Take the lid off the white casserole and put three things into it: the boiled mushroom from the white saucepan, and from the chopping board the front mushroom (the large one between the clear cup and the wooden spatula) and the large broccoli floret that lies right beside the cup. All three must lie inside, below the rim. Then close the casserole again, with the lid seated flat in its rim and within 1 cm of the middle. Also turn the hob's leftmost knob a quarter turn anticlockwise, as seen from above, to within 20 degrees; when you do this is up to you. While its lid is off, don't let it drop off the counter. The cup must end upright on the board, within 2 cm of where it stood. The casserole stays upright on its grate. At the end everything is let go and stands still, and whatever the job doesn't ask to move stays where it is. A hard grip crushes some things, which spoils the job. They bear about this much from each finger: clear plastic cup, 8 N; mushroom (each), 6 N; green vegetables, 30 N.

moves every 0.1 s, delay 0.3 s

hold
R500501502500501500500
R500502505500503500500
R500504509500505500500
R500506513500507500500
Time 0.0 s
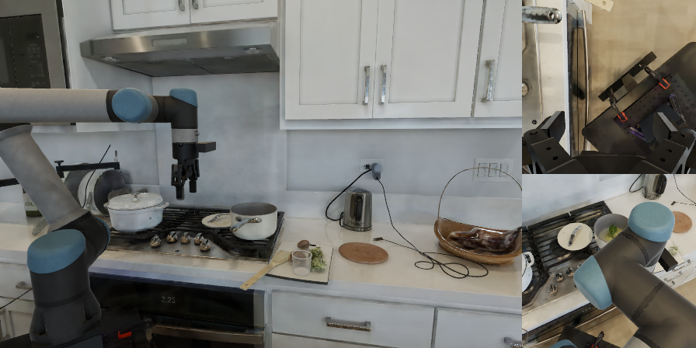C509 R444552460497600500483499401085

R500508517500510500500
R500510521499512500500
R499513524499514500500
R498515528499516500500
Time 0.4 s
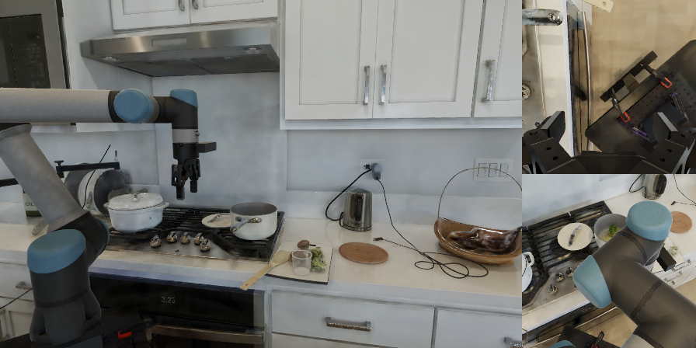C509 R444552462498600500479500402085

R496517531499518500500
R495519535499519501500
R493520538499521501500
R491522541499522501500
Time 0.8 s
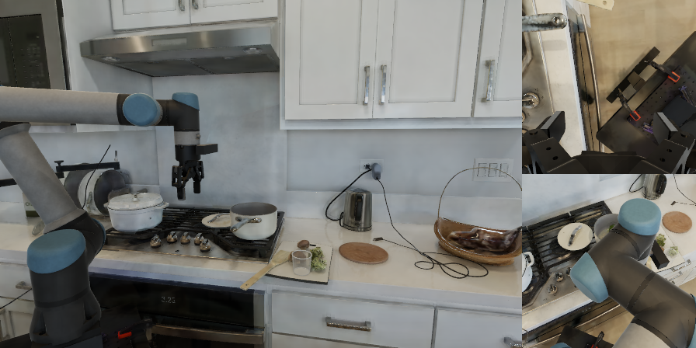C509 R444554468498600500469499405085

R488523543499524500500
R486524545499525500500
R483526547499526500500
R480527549500527500500
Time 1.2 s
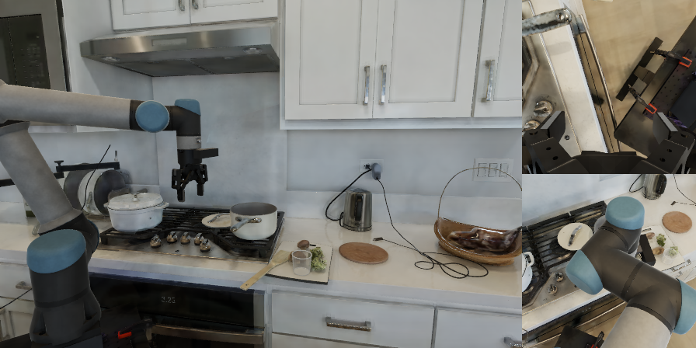C509 R443558476498600500453499412085

R476528550500527500500
R473529550500528500500
R470530551499528500500
R467531550499528500500
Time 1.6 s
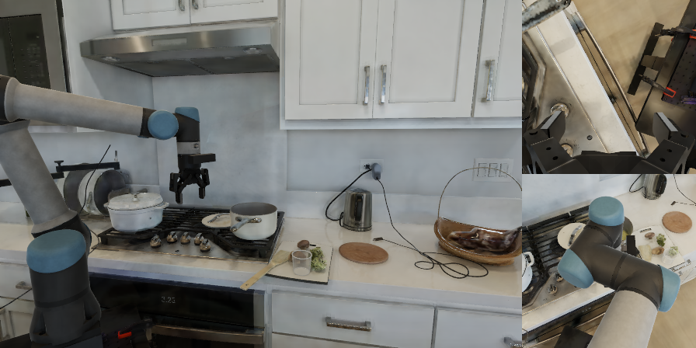C509 R440563488499600500435499424085

R464531550499529500500
R461531548499529500500
R458532547499529500500
R456532545500528500500
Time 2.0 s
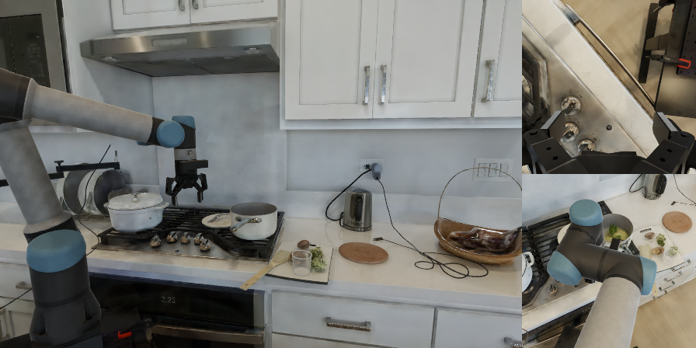C509 R432570501499600500418499443085

R454532542500527500500
R453531540500527500500
R452531537500526500500
R451530534499525501500
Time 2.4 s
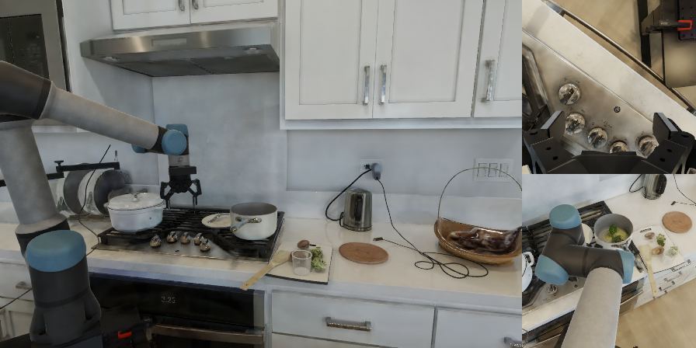C509 R424576512500600500407500462085

R451529531499524501500
R452528528499523501500
R453527525499522500500
R455526522500521500500
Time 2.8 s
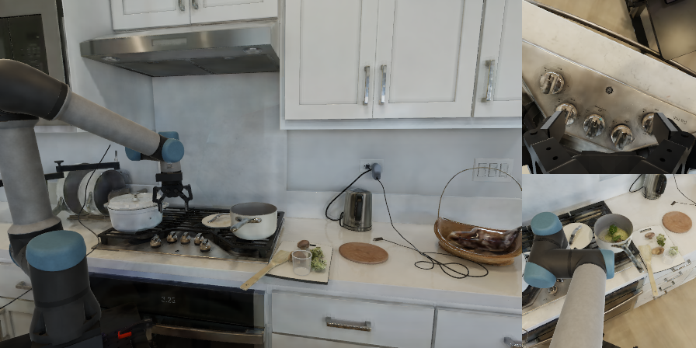C509 R412584522500600501401500486085

R457524519500519500500
R461522516500517500500
R464520513499515500500
R469518510499513501500
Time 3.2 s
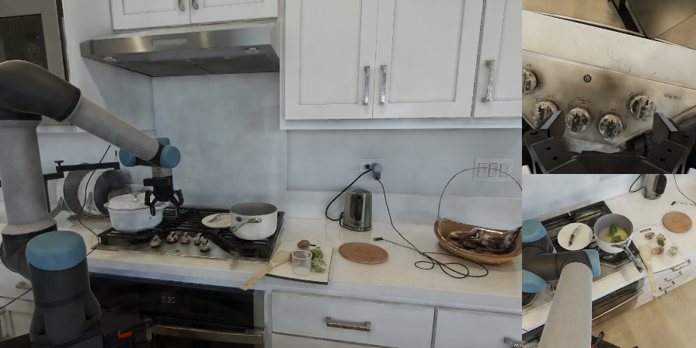C509 R401589528500600501400500504085

R473516508499511501500
R478513505499509501500
R484511503499506500500
R489508501499504500500
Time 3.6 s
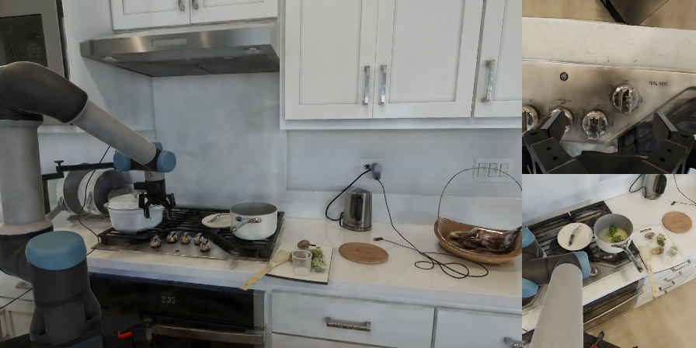C509 R394593532500600501401500515085

R493506499
R495505498
R497504498
R498504498
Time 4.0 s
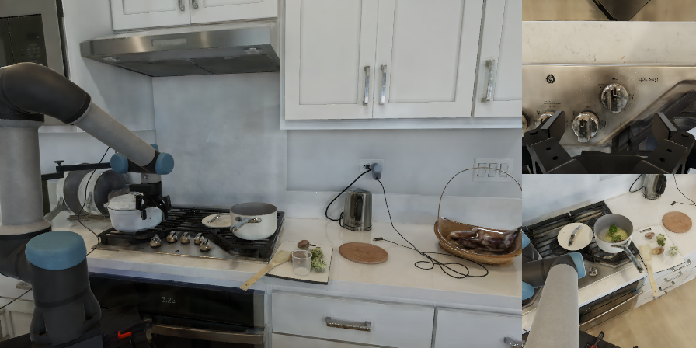C509 R390595533500600501402500521085

R498503498
R499502498
hold
hold
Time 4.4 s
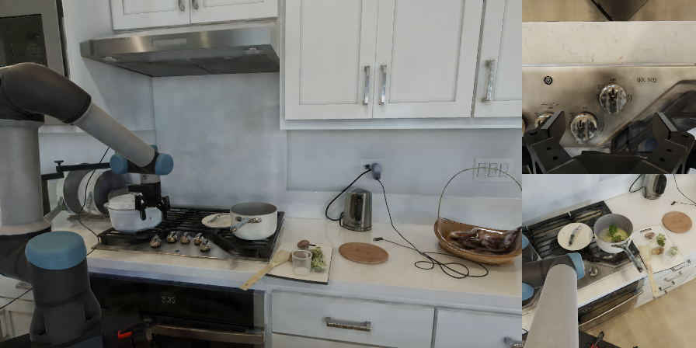C509 R389595533500600500402500522085

hold
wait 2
R500505502500499500460
R499511503500499500460
R499517504501499500460
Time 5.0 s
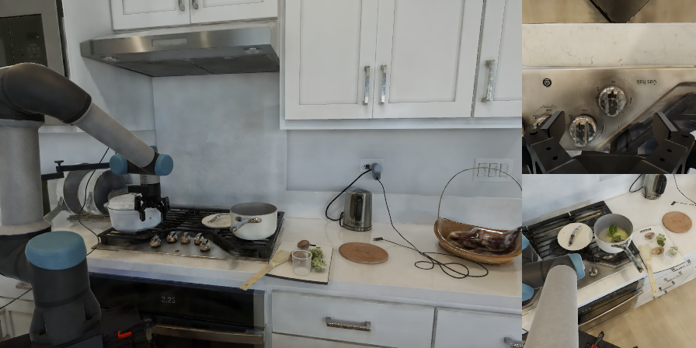C509 R389596532500600500402500522085

R499521505
R498523506501498500460
R498523506500498500471
R498524506500498500484
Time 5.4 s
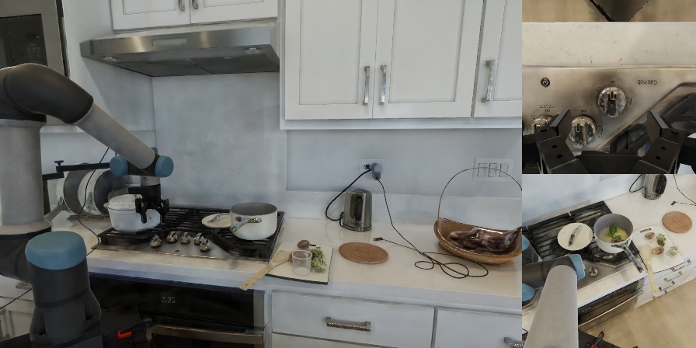C509 R389598533500600500402500521066

R498524505500498500485
R498524504500498500494
R499525503
R499525503
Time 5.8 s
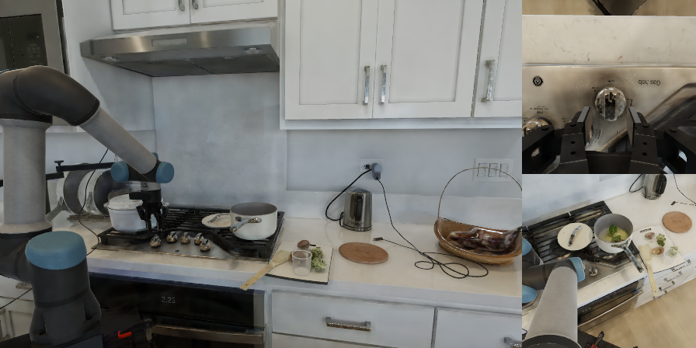C509 R389603534500600500402500520033

R500525502
R500519501500500500491
R500513501500500500491
R500507501500500500491
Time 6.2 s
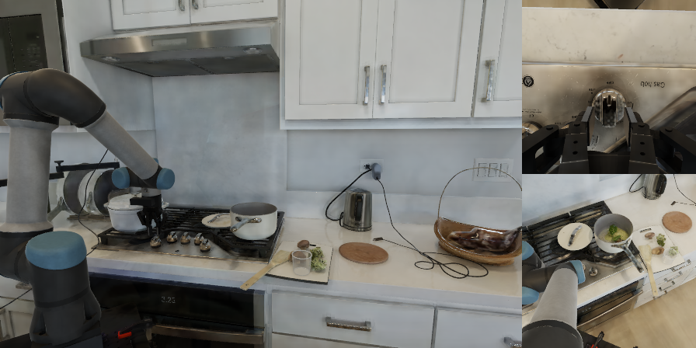C509 R388609535500600500402500519030

R500504501
R500502501
hold
hold
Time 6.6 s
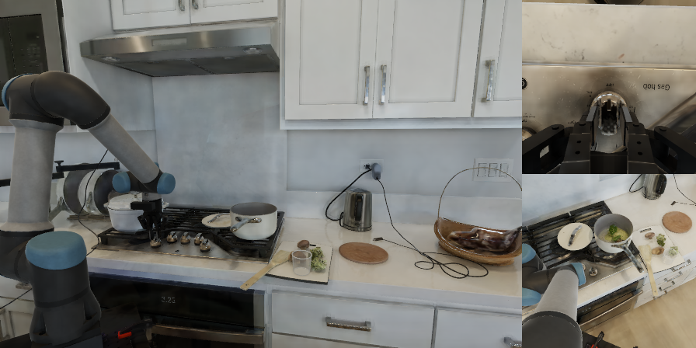C509 R388613535500600500402500519022

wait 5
R500500500500491500500
R500500500500481500500
R500500500500465500500
R500500500500453500500
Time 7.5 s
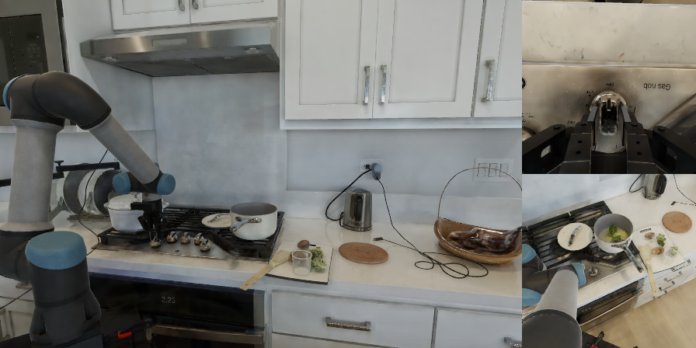C509 R388613535500600500402500518021

R500500500500444500500
R500500500500438500500
R500500500500435500500
R499500500500434500500
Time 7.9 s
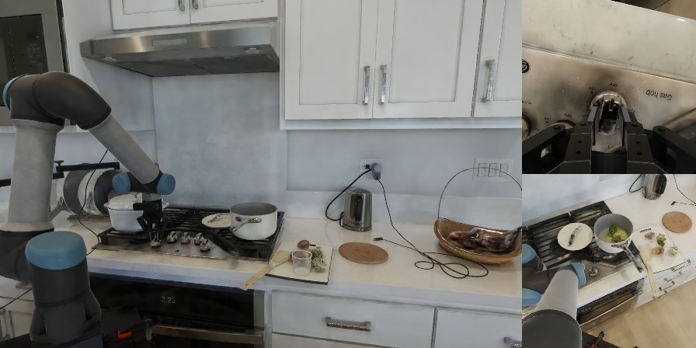C509 R388613535500600500400500495021

R500500500500434500500
R500499500500433500500
R500499500500433500500
R500499500500433500500
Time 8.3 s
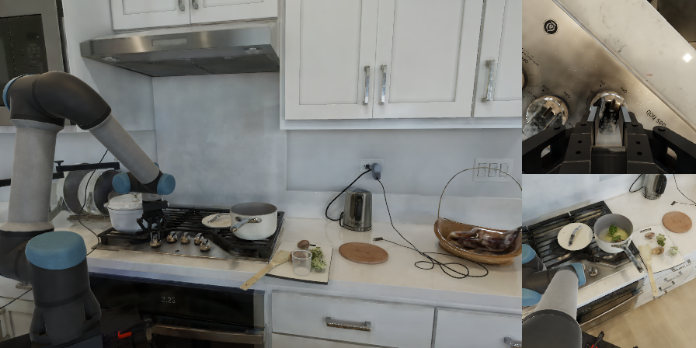C509 R388613535500600500416500445021

R500499500500440500500
R500499500500446500500
R500499500500462500500
R500499500500475500500
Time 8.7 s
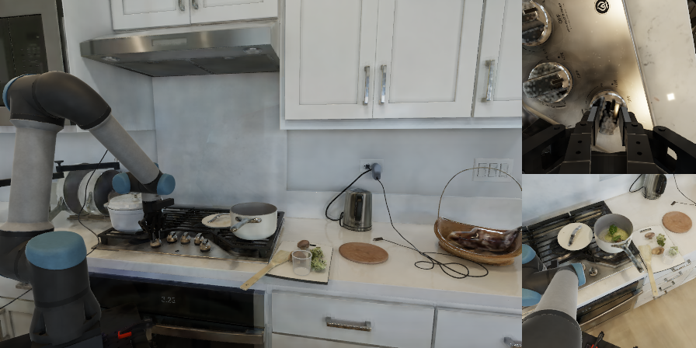C509 R388613535500600500458500409021

R500496501500486500513
R500493501500493500513
R500478501500497500513
R501463501501498500513
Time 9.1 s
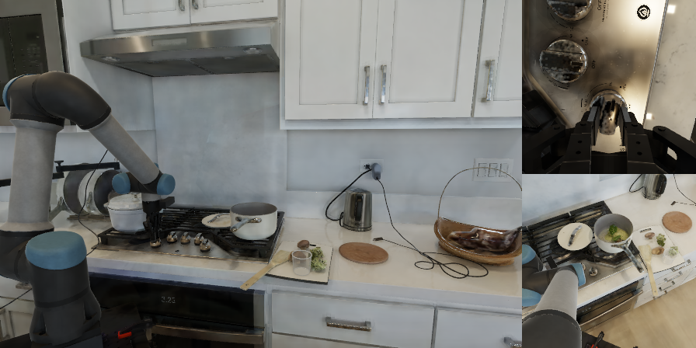C509 R388613535500600499494499400021

R501443501501499500529
R501427501501499500526
R501421501501500500526
R501420501501500500526
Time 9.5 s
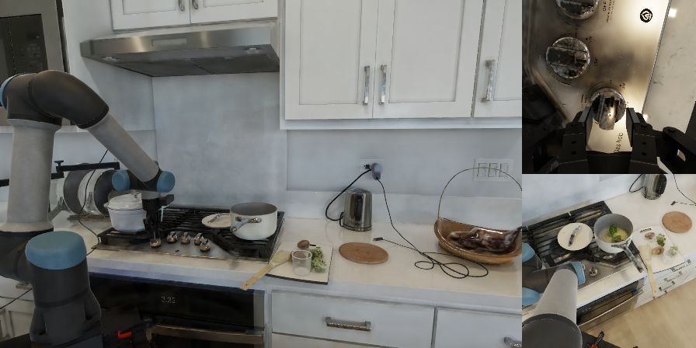C509 R388610535500600499497499400034

R501432501501500500514
R501443501
R501459501
R501470501
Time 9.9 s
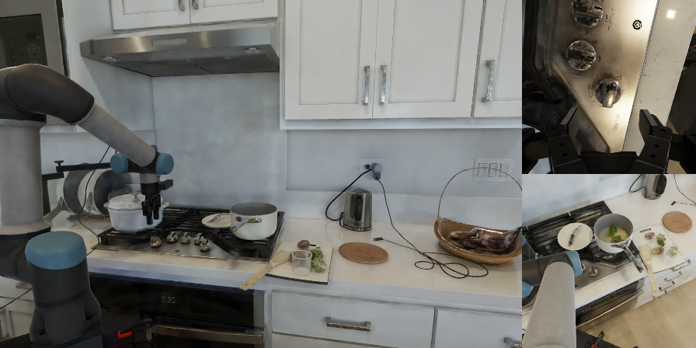C509 R388593535500600499497499400059

R501481501
R501487501
R502492501
R502494501
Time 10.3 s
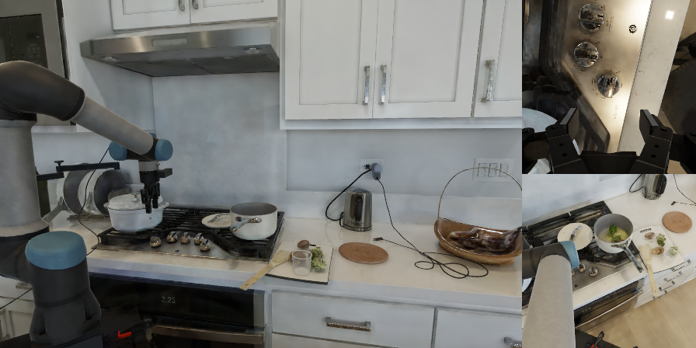C509 R388583535500600499497499400060

R502495501
R501495501
R501496501
R501497500
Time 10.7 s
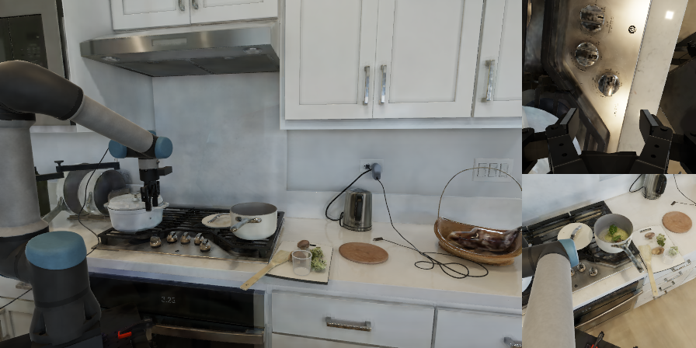C509 R388581535500600500497500400060

hold
hold
hold
hold
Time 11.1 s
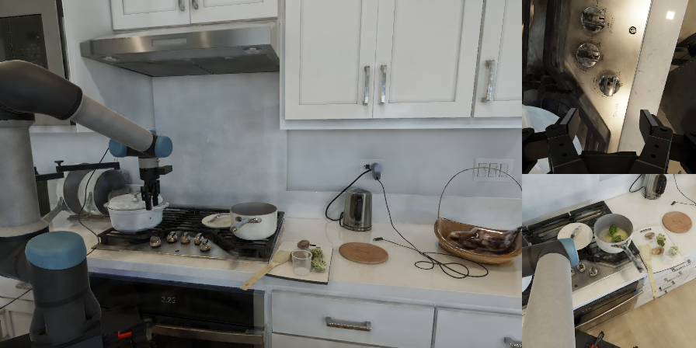C509 R388580535500600500497500400060

hold
R497498506499497500500
R488490523499487500500
R475479547499474500500
R457468571500459500500
R438460589500447500500
R421456597500440500500
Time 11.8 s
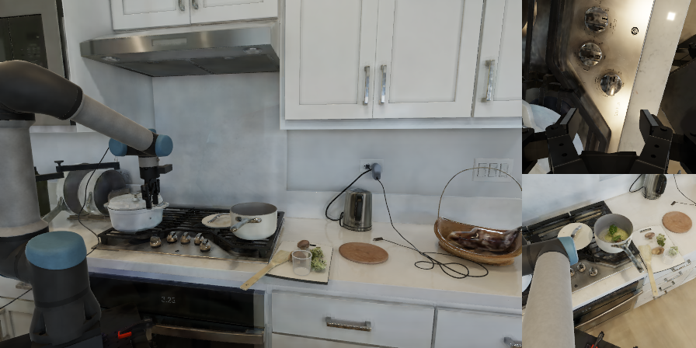C509 R388579537500600500501500400060

R433466576500452500500
R427469571499452500500
R429475560499457500500
R439481548499464500500
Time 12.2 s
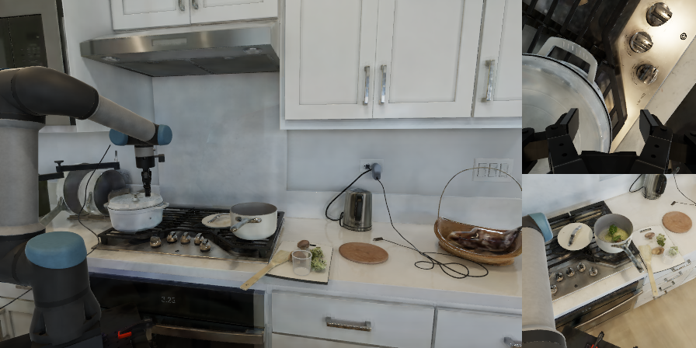C509 R373568559500600500544500410060

R455488533499475500500
R471494520500484500500
R484499510500492500500
R491501505500496500500
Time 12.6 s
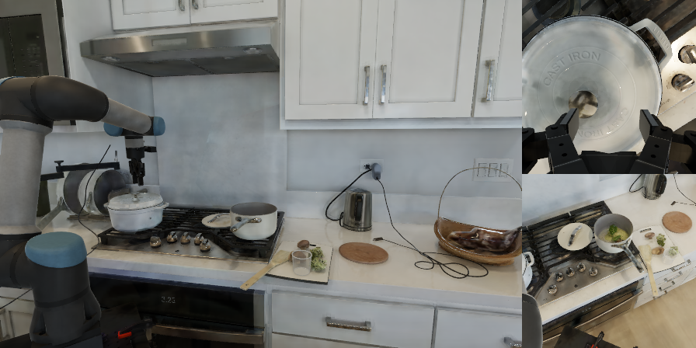C509 R359562571500600500569500427060

R495502502
R497503501
R498503501
R499502501
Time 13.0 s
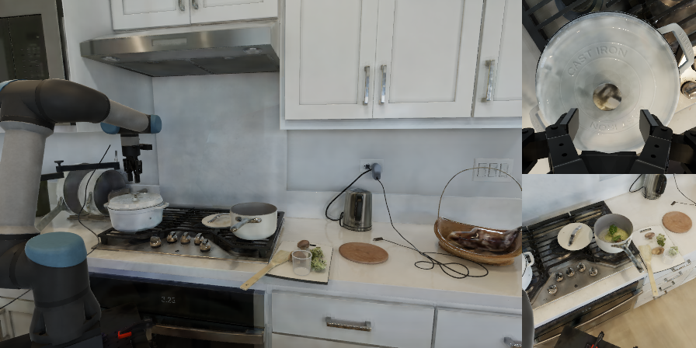C509 R354561574500600500575500434060

hold
hold
hold
hold
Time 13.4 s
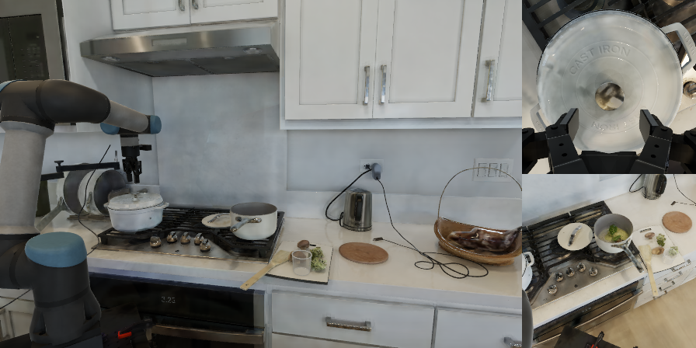C509 R353562574500600500576500435060

hold
R501506500
R502511501
R502517502
R503518501
R503521501
R503523501
R503524501
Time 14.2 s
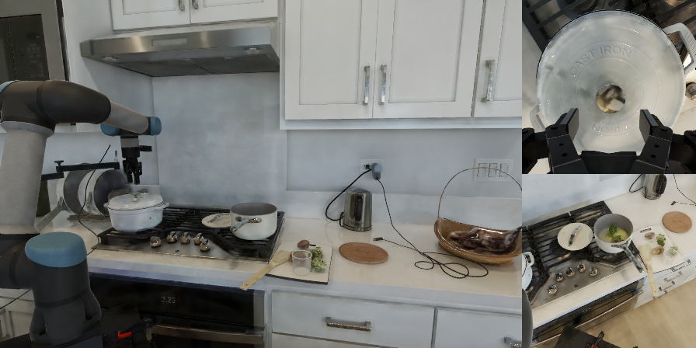C509 R353563575500600500576500435060

R503522501
R503521501
R502520500
R502519500
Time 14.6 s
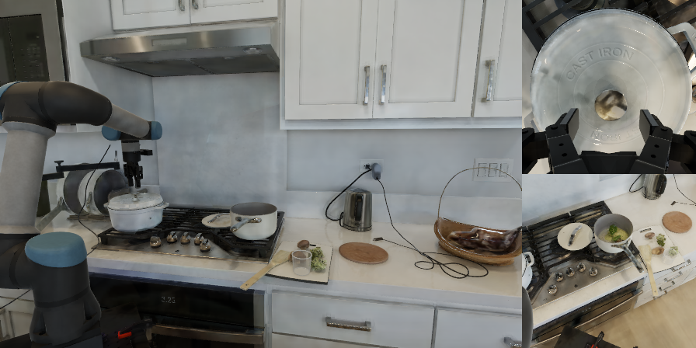C509 R354568575500600500576500435060

R502518499
R501517499
R501515499
R501512499
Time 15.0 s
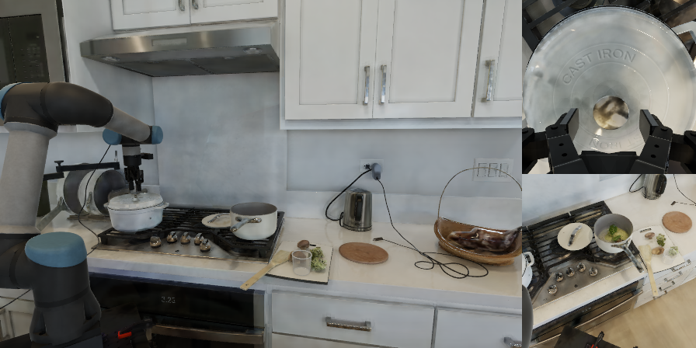C509 R354573576500600500576500435060

R501509499
R501506499
R501504499
R501503499499500500460
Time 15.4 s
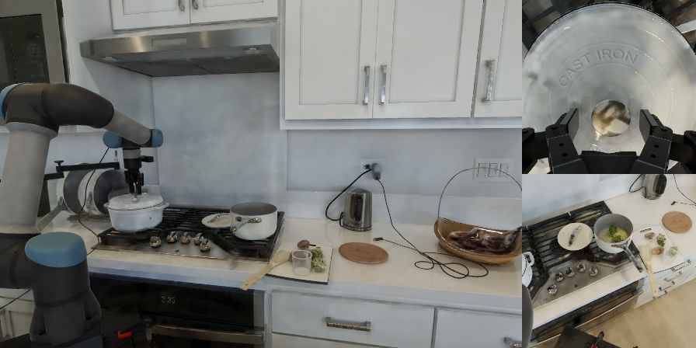C509 R354575576500600500576500435060

R501502499499500500460
R501502500499500500460
hold
R501500500500500500460
